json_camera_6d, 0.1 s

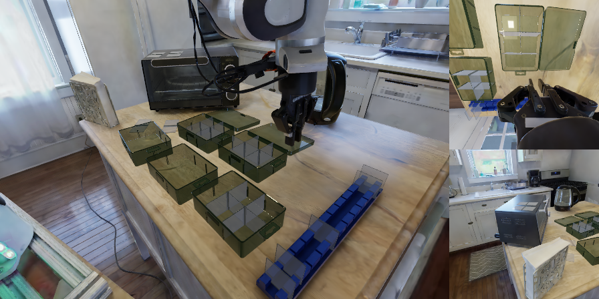R 162 -27 551, 9 85 52, 76 -40 52, 22. Camera 384, -4 -84 -54
{"arm": {"position": [0.162, -0.027, 0.551], "rotation": [-0.646, -0.343, 0.682, 0.758, -0.397, 0.517], "gripper": 0.022}}

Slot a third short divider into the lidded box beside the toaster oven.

{"arm": {"position": [0.196, -0.018, 0.536], "rotation": [-0.662, -0.354, 0.661, 0.746, -0.389, 0.540], "gripper": 0.022}}
